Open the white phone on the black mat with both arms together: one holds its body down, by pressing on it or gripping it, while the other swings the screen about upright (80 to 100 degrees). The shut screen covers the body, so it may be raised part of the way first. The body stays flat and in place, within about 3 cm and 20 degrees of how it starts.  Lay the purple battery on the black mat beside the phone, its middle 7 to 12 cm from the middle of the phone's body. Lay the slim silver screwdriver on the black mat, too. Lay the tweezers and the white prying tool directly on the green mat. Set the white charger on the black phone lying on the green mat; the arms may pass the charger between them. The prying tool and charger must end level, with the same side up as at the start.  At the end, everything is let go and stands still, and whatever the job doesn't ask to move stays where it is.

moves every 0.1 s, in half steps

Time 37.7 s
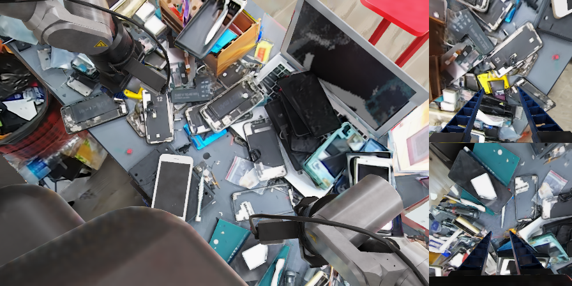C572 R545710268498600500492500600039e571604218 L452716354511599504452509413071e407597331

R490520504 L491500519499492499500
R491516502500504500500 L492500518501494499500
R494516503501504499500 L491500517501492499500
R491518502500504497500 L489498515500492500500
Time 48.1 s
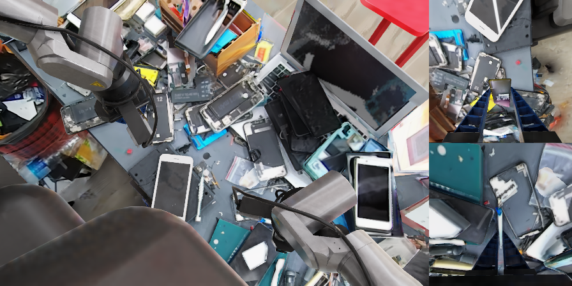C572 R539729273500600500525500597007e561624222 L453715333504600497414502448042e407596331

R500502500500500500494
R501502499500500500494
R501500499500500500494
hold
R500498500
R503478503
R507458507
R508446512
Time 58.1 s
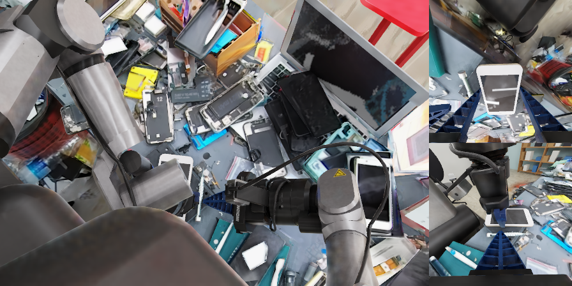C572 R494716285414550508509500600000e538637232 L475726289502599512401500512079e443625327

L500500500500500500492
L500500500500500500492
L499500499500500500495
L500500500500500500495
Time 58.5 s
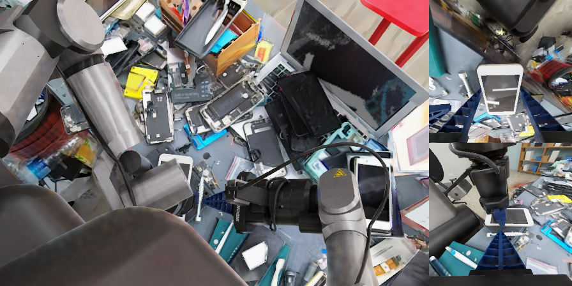C572 R495716285414550508509500600000e538637232 L475726289502599512401500512078e443625327

L500494500496500501506
L500490500489500502500
L501482501480500502500
L504474504474500502500
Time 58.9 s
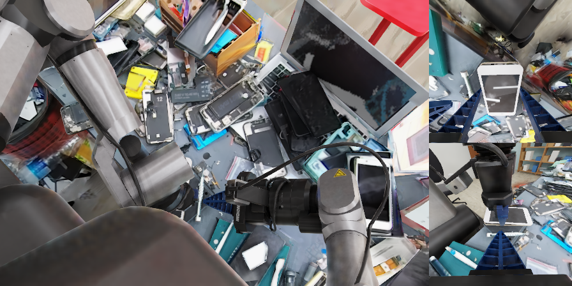C572 R495716285414550508509500600000e539638231 L474724288500600501401499513078e440620329

R483510502500506500500 L505468509469498501500
R466520504500512500500 L506466513464498503500e461444522
R453524496501514501500 L508464520466498504500e464450517
R453524496501516501500e518520457 L509466522466496504500
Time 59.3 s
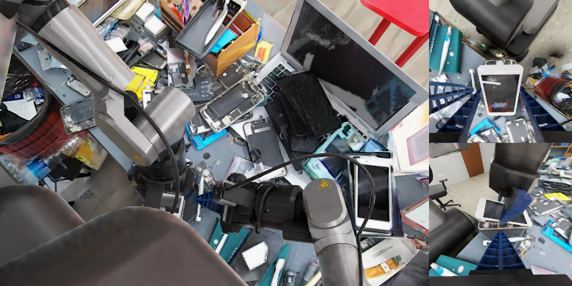C572 R489719287415550515517499599000e541641225 L473718289496597477401499514078e434610333

R458522495499514501500e510516466 L509470522469496501500
R465524491497510500500 L510476523474496502500
R479514498500506500500 L508486515487498501500
R489510497 L506488513490498501500
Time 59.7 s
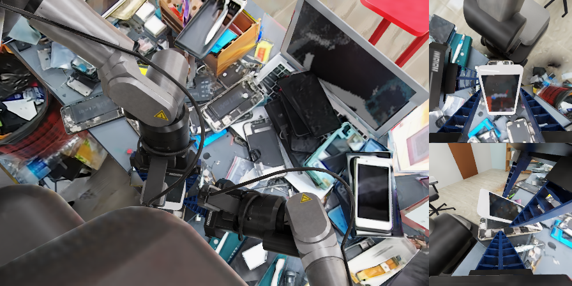C572 R482723286416550522526500597000e541644220 L474713292495591459401500513078e431606334

R494510500 L504486510483500502500
R494512500 L505488514486498502500
R494512500 L505490512490498501500
R496506501 L502490509494498500500
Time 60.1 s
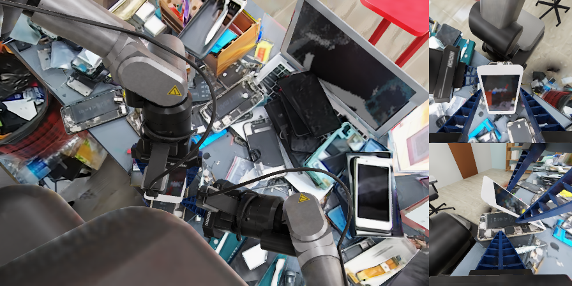C572 R481724286416550522525500597000e539644221 L475711294494587451401500513078e430606334

R497504500 L502490509494498500500
L504488510
L505490509
L504490510
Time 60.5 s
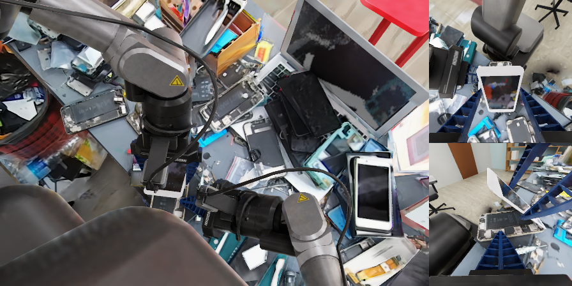C572 R481724286416550522525500597000e539644222 L475709295494586449401500512078e429606334

L504490510
L505490509
L504492507
L503494506
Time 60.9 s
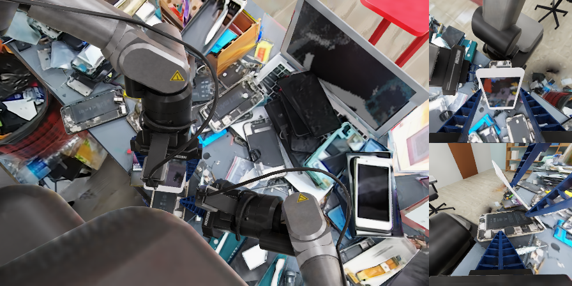C572 R481725286416550522525500597000e539644222 L475708296494586449401500512078e429605335

L504496504
L504498502
L504498502
L504498502
L504498502
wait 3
L501500499500500500514
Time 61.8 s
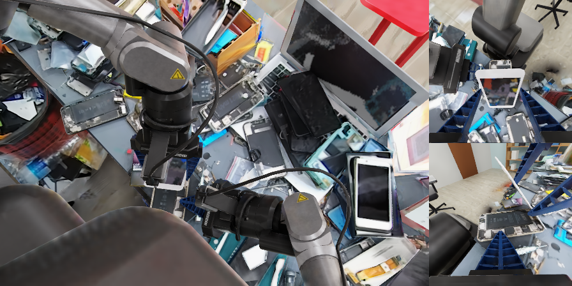C572 R481725286416550522525500597000e539644222 L475707297494586449401500512080e429605335

L501500499500500500512
L497506500514500498507
L494510500530500497500
L490510495533502497500
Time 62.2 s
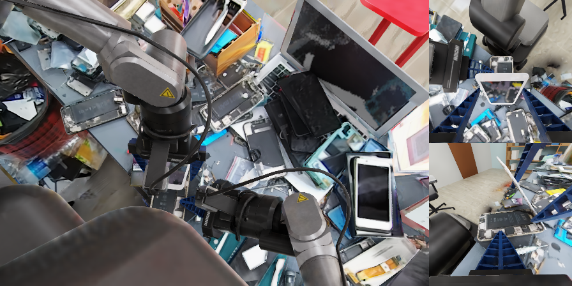C572 R481725286416550522525500597000e539644222 L476709297496592461401500511089e429603335

L493512495531502496500
L493508495517502498495
L493502495503504500495
L496502501500502500492
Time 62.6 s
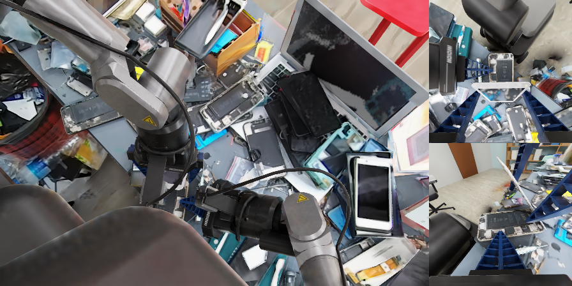C572 R481725286416550522525500597000e539644222 L475709296497596471401501512084e430601335

L496502501501500501492
L496502501501500501492
L496502501500500500492
L497502500500500500492
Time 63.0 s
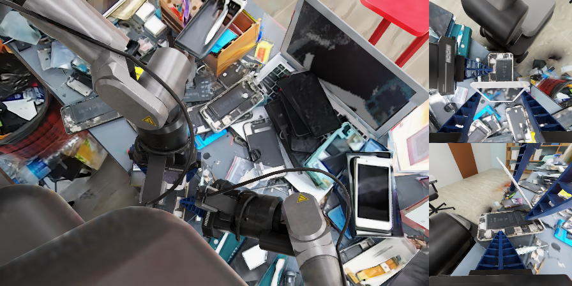C572 R481725286416550522525500597000e539644222 L475710296497596471401500512078e430601335

L497502500500500500495
L499500501500500500495
L498496504499500501506
L500492508496500501500
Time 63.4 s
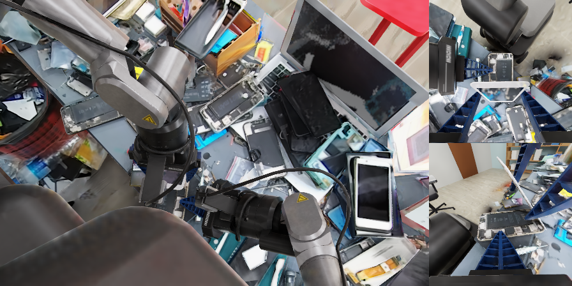C572 R481725286416550522525500597000e539644222 L475709296497595470401501513078e430601335

L501488513491500502500
L501484518489500502500
L502482526486498502500
L503482530486498502500
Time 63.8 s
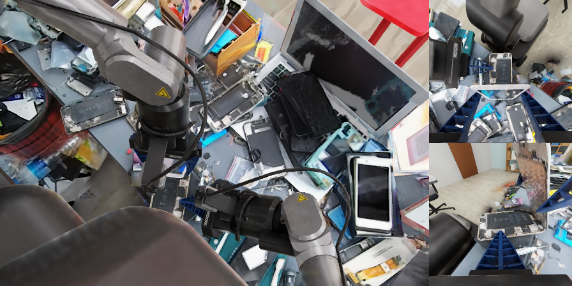C572 R481725286416550522525500597000e539644222 L475706300495592461401501513078e429600335

L504484531486498502500
L504486531486498502500
L504488531486498502500
L504492529486498502500
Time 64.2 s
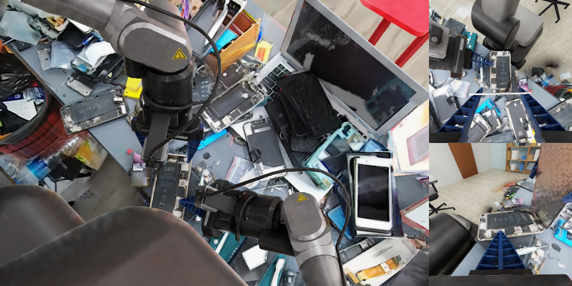C572 R481725286416550522525500597000e539644222 L476703306494587452401501513078e429601335

L503494521490498501500
L504496516493498501500
L504496513493498501500
L504498513493498501500
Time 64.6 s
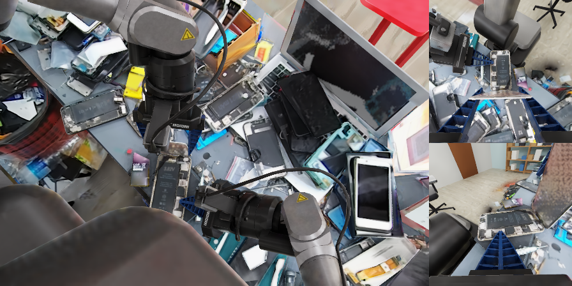C572 R481725286416550522525500597000e539644222 L476703309494584447401500513078e430603335

L504498513493498501500
L502498509
L504498507
L504498510496500501500
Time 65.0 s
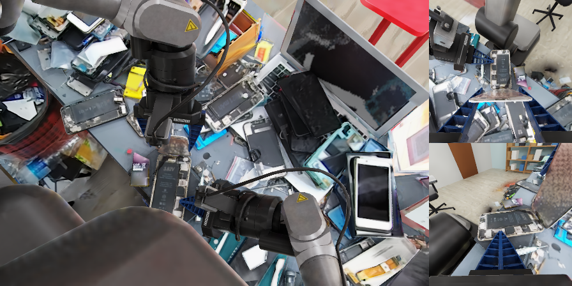C572 R481725286416550522525500597000e539644222 L476702311493583444401500512078e431604335

L502498509
L503498503
hold
L503498500499500499521
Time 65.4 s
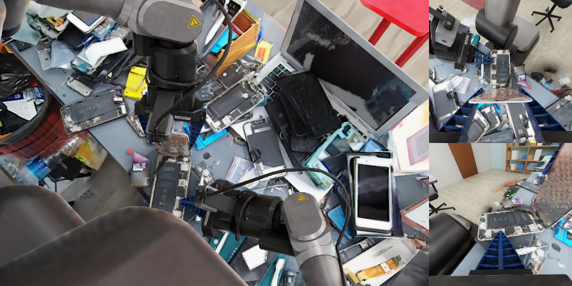C572 R481725286416550522525500597000e539644222 L476702312493582443401500513078e432605335

L503498500499500499521
L501498499500500500513
hold
hold
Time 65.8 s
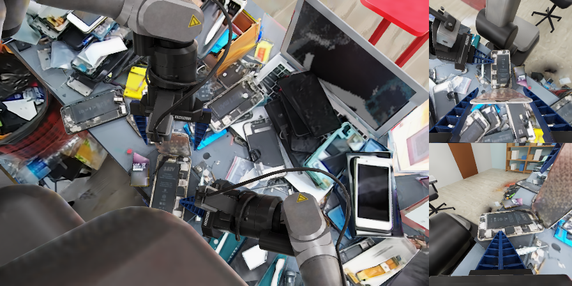C572 R481725286416550522525500597000e540644221 L477702312493582443401500513097e432604335

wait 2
R510474499500502500490 L501474513
R519448497 L502450523
R534432493 L497428530509498498500
R544426498 L485422525516500496500
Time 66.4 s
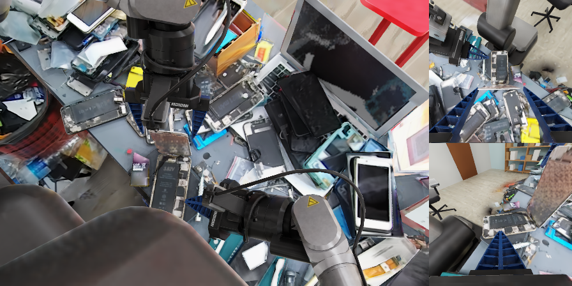C572 R486716285417550523527501596000e549641216 L475692316493584446401499512097e428597335

R552426498 L474420521521502497500
R552424498 L469422517523500495500
R547430498 L470428514523500495500
R543436499 L472436514521502497500
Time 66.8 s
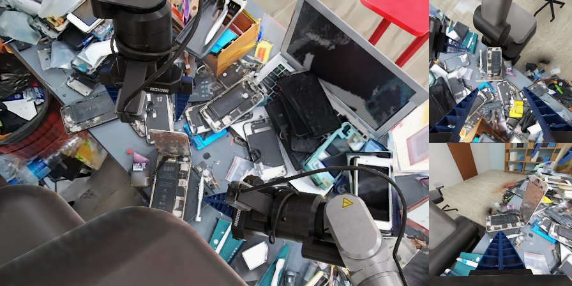C572 R496702284417551523527501596000e559634211 L468677319494591460401499512097e416584333

R521460500e515490487 L487462506511502498500
R506482503e500502494 L497488503
R494492503
R493494501
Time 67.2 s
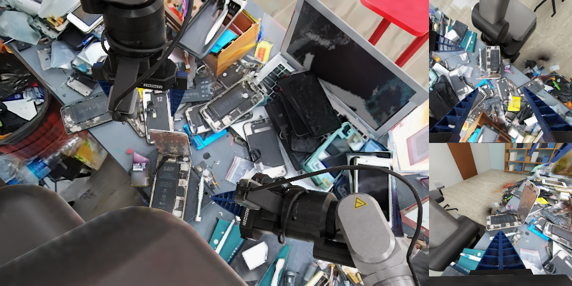C572 R499700284417551523527500596000e561632209 L467674320495593463401499512097e413581332

R494494500
R494496500
R496496501
hold
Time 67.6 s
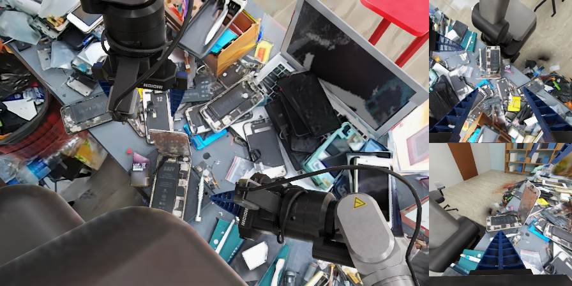C572 R498699284417551523526500596000e561632209 L467674320495593463401500512097e413581332

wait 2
R500500500500498500540
R500500500500498500540
R501500501500500500540
R501500501500500500540
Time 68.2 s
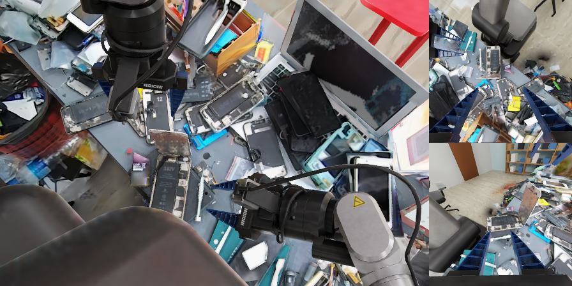C572 R498699284416550522526500597050e561632210 L467674320495593463401500512097e413581332

R501500501500500500540
R501500501500500500540
R500500500500500500524
R500500500500500500509
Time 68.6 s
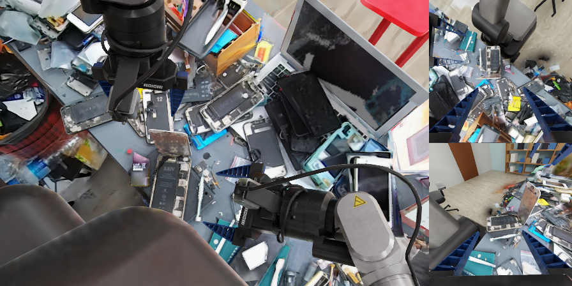C572 R498699284416550522526500597096e561632210 L467674320495593463401500512097e413581332

hold
hold
hold
hold
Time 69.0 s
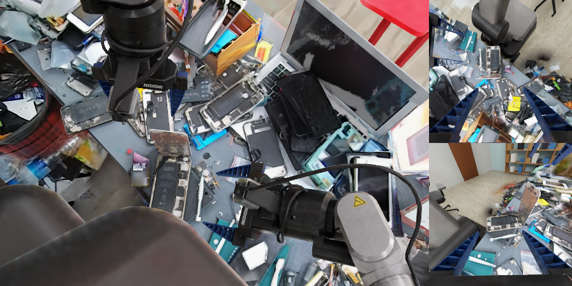C572 R498699284416550522526500597097e561632210 L467674320495593463401500512097e413581332

hold
hold
hold
hold
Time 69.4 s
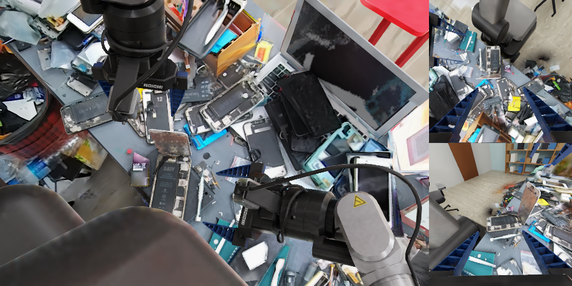C572 R498699284416550522526500597097e561632210 L467674320495593463401500512097e413581332

hold
hold
hold
hold
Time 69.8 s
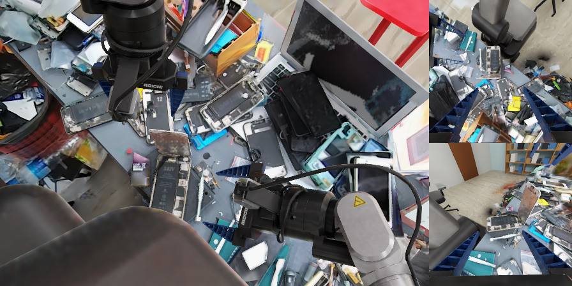C572 R498699284416550522526500597097e561632210 L467674320495593463401500512097e413581332

done
